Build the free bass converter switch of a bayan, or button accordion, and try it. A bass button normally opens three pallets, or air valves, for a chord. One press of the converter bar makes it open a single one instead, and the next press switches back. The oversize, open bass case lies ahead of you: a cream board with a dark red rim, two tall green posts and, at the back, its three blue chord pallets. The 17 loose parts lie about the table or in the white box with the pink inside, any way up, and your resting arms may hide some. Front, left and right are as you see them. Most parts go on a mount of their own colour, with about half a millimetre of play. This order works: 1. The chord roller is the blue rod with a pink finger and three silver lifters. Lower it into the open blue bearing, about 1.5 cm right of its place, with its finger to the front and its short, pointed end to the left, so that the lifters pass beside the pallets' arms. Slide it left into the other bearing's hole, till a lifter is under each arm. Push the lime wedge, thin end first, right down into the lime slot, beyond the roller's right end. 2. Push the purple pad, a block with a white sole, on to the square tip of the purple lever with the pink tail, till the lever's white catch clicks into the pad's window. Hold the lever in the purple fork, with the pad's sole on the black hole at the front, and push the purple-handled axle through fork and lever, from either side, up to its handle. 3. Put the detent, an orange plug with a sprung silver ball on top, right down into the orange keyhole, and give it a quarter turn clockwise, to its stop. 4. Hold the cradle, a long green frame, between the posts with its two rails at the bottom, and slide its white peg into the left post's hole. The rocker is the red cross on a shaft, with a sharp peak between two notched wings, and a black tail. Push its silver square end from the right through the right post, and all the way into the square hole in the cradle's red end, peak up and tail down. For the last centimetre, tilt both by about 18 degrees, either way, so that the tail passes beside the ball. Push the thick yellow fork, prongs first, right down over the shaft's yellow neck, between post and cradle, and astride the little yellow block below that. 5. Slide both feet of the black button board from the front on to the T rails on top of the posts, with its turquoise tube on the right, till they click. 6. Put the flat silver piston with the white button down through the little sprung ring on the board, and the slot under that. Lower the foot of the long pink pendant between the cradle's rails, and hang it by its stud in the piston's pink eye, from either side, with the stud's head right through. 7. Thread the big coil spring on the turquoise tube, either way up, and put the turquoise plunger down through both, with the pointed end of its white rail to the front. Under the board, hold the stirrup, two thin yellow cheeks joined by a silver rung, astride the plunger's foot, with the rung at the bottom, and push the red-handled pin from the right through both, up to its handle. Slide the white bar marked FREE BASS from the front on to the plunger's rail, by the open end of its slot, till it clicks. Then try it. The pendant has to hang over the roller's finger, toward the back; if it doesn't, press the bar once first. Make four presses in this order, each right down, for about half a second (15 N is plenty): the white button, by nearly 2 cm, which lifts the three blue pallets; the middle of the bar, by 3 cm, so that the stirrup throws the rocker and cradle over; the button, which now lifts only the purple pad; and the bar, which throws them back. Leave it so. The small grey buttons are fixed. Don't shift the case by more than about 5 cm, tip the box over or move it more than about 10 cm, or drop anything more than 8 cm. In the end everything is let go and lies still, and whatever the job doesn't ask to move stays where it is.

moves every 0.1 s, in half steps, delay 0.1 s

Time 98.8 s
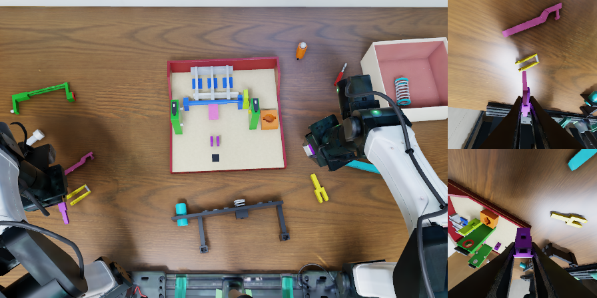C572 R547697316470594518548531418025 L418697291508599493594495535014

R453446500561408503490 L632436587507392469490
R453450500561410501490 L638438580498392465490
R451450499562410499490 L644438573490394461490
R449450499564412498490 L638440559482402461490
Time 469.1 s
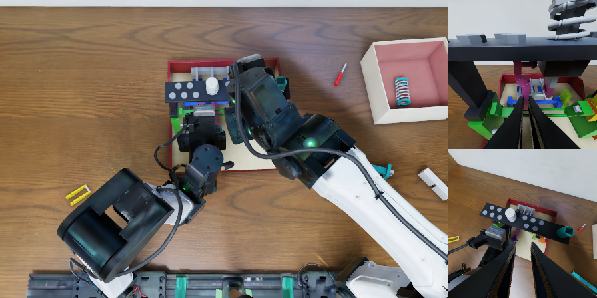C572 R510656328474570566594502535024 L491693340494515599600502505009

L500506500
L500506500
L500504500
hold
hold
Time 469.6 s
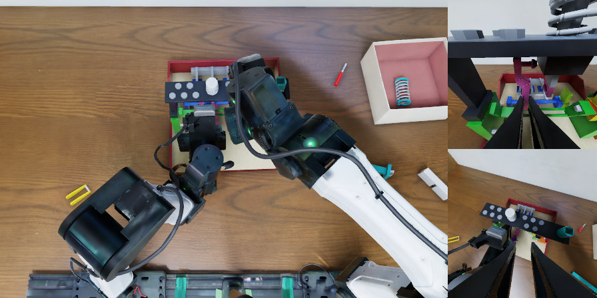C572 R510656328474570566594502535024 L491694340494515599600502505009

hold
L500506500
L498512500
L498516500
L498516500
L498512498
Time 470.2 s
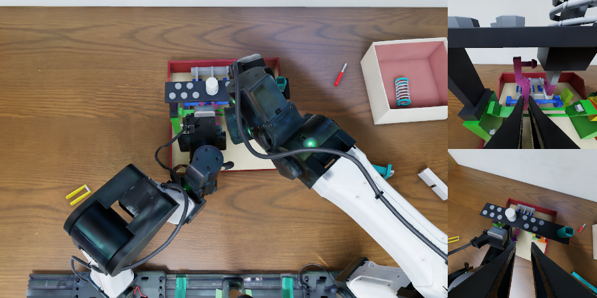C572 R510656328474570566594502535024 L491695340494515599600501505009

L498506498
L498504498
L498502498
L498502498
L498502498
L498502498
L498502498
L498502498
L498502498
L498502498
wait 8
L499504494
L502506492
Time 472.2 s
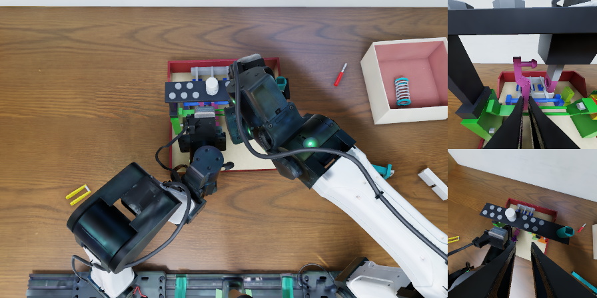C572 R510656328474570566594502535024 L491696340494515599600502505009

L503504495
hold
hold
hold
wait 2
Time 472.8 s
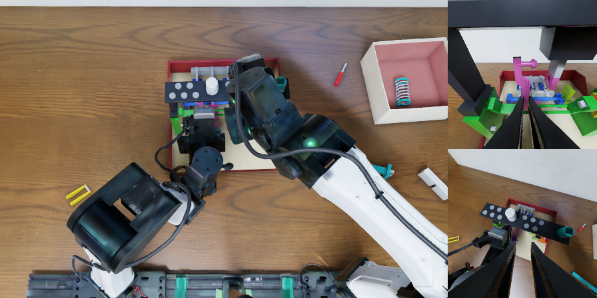C572 R510656328474570566594502535024 L491696339494516599600502505009

L502504498
L501504496
L500504498
hold
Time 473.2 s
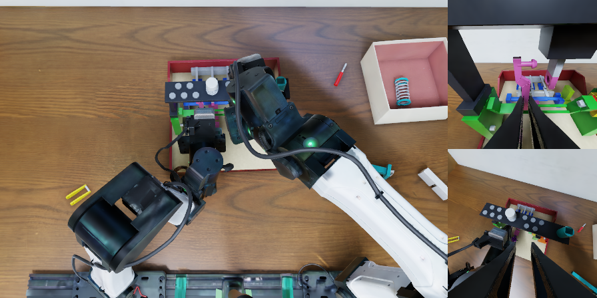C572 R510656328474570566594502535024 L491697339495515599600501505009

hold
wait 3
L498502502
L495504505500498500491
L495506505
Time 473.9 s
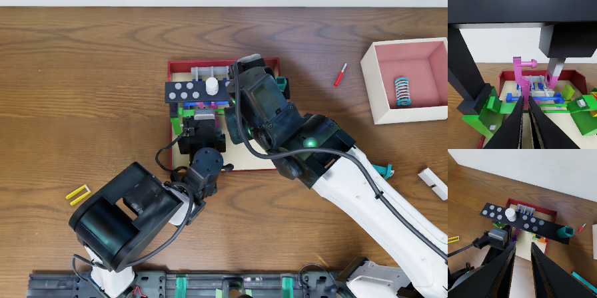C572 R510656328474570566594502535024 L491697339494515599600501506009

L495508505
L495508505
L495510505
L495512505
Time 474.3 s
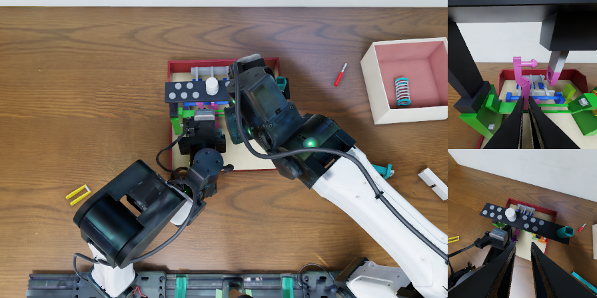C572 R510656328474570566594502535024 L491698339494515599600501506009

L495512505
L494512507
L494512507
L494508507
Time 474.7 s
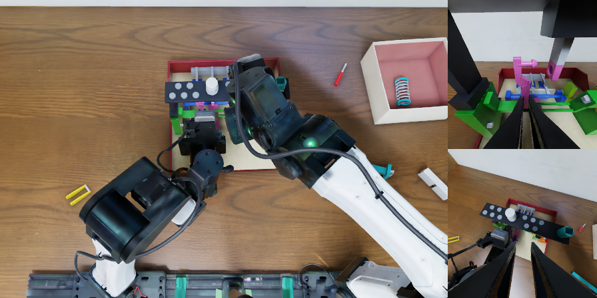C572 R510656328474570566594502535024 L491700339494515599600501506009

L495504505
L497500505
L497500505
L495500505
L494500507
L497500505
L499500504
L499500504
L499498504
L499498504
L501498504
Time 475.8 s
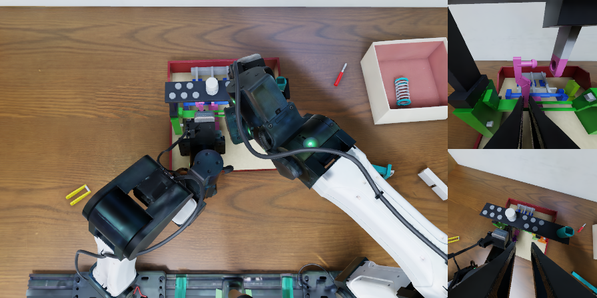C572 R510656328474570566594502535024 L491701340494516599600502506009

L502498502
L503498503
L503498503
L503496503
L502498502
L502498500
hold
L506500499
L513502499
L513502497500502500491
L513504497
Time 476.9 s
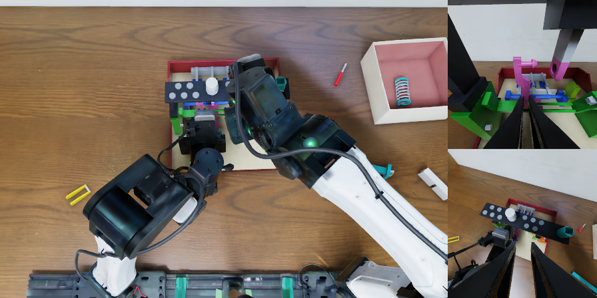C572 R510656328474570566594502535024 L491701340493515599600501506009

L515504495
L515504495
L513502495
L510502494
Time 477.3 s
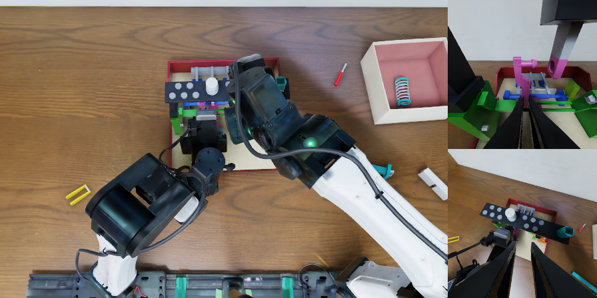C572 R510656328474570566594502535024 L492701341494515599600502506009

L510500494
L510500494
L507500495
hold
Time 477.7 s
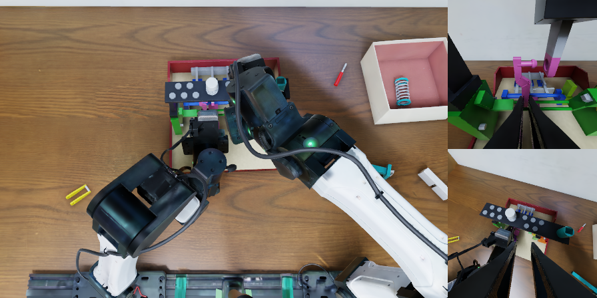C572 R510656328474570566594502535024 L493701340495515599600502505009

hold
hold
hold
hold
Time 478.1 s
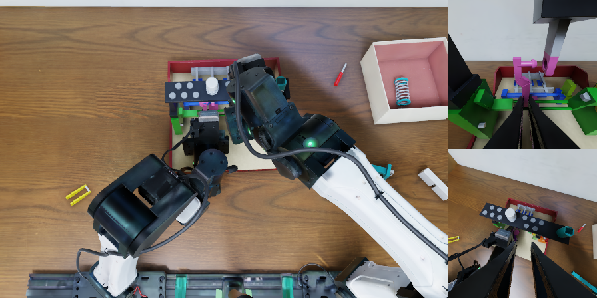C572 R510656328474570566594502535024 L493701340494515599600502506009

hold
L502498500
L506498501
L508498502
L508500500
L504502499
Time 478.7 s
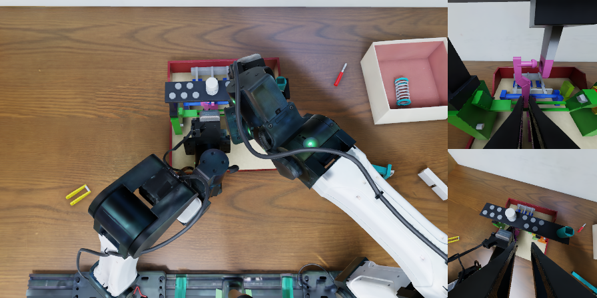C572 R510656328474570566594502535024 L494701340494515599600501506009

L502504500
hold
hold
hold
hold
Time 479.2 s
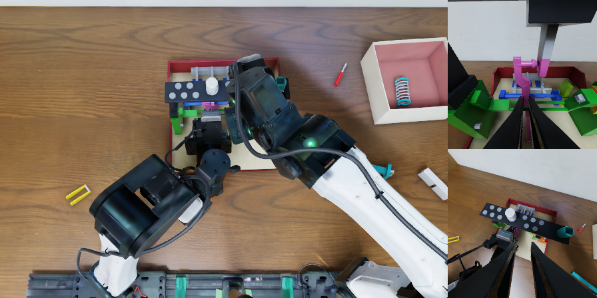C572 R510656328474570566594502535024 L494701340494515599600501506009

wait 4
L502500498
L504500499498500500491
L508500500
L513496499
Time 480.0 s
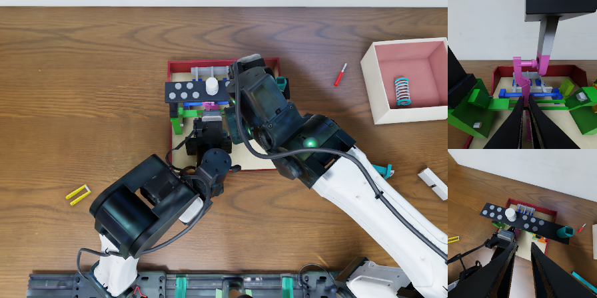C572 R510656328474570566594502535024 L494702340494516598600502506009

L515494499
L513496499
L513498499
L511498498
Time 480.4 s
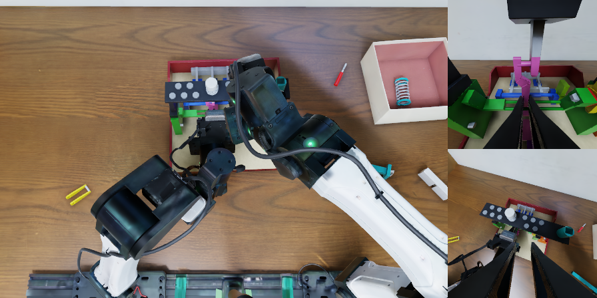C572 R510656328474570566594502535024 L496701340494516598600502506009

L508498500
L504500499
hold
hold
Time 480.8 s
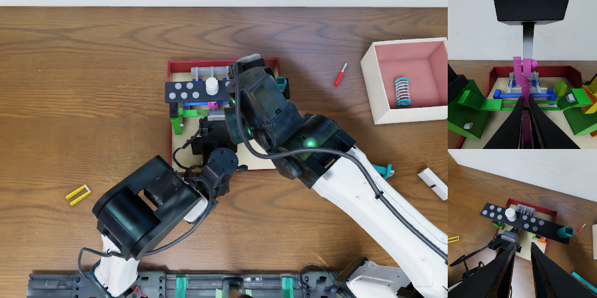C572 R510656328474570566594502535024 L497701340494516598600501506009

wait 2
L500502498
L500504498
L500504500500500500514
L500502500500500500513
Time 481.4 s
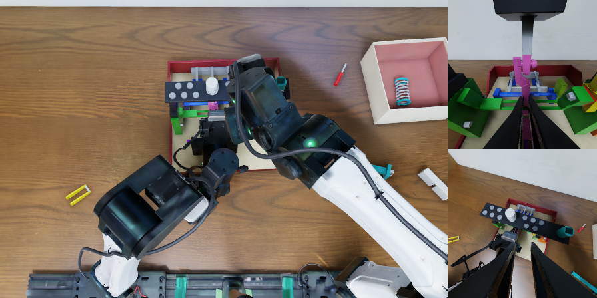C572 R510656328474570566594502535024 L497702340494516598600502506010

L500500500502500500510
hold
hold
hold
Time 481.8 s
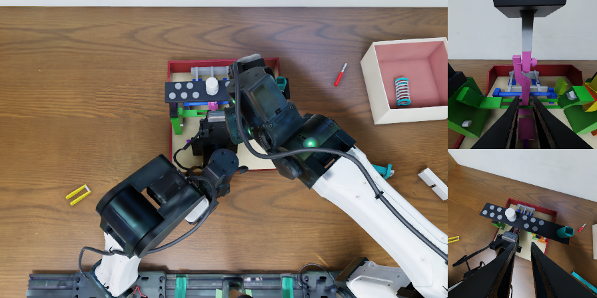C572 R510656328474570566594502535024 L498702340494516598600502506021

L500496484
L501494469
L498496471
L491494467
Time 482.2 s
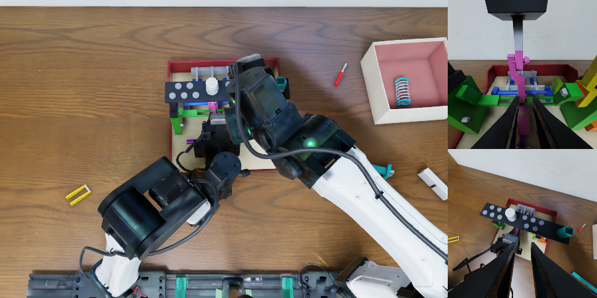C572 R510656328474570566594502535024 L499702338495516599600502505021

L487488468
L489486467
L488486471
L488486473
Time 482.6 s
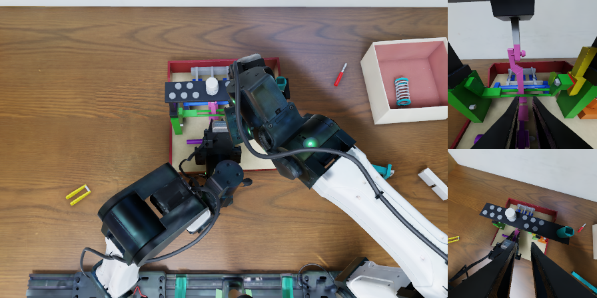C572 R510656328474570566594502535024 L500702334495516599600503505021

L485488474
L487488475
L487490477
L488492481
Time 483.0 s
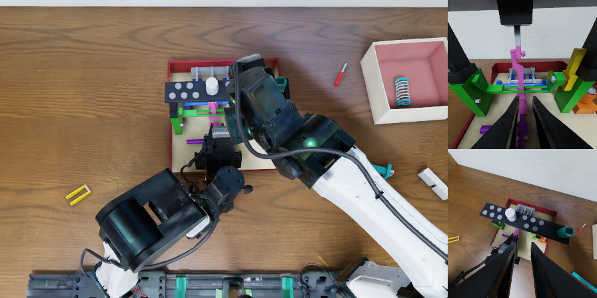C572 R510656328474570566594502535024 L500701331495515599600502505021

L485494486
L486496491
L486496491
L488494491
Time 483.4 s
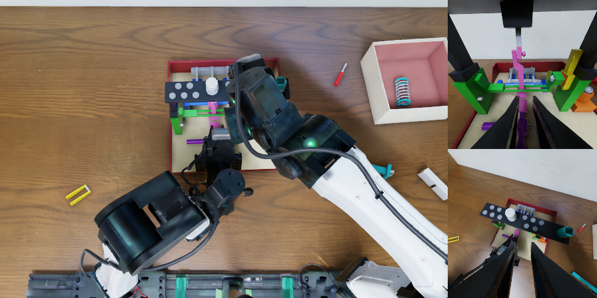C572 R510656328474570566594502535024 L500701330494515599600502505021

L488494491
L491494494
L495498497
L497502497
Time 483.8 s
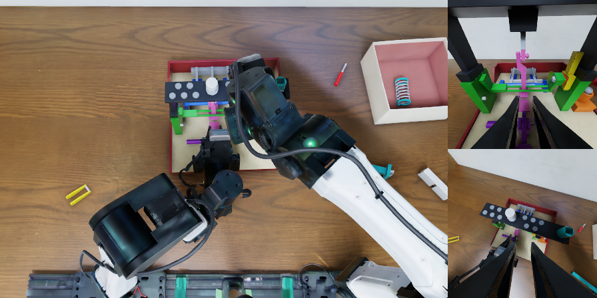C572 R510656328474570566594502535024 L498700329494515599600502506021

hold
hold
hold
hold
R505456507500502500539
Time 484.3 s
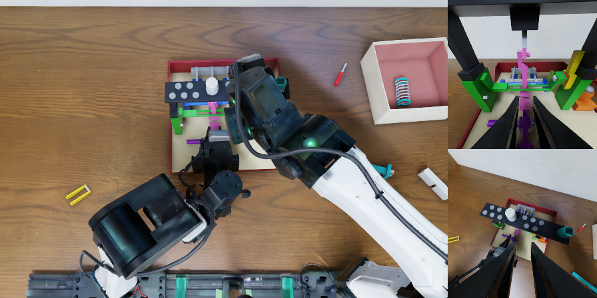C572 R510656328474570566594502535024 L498700329494516599600502506021

R509410516498502498539
R523412544502506500518
R537446564504508501500
R553496567495508495500
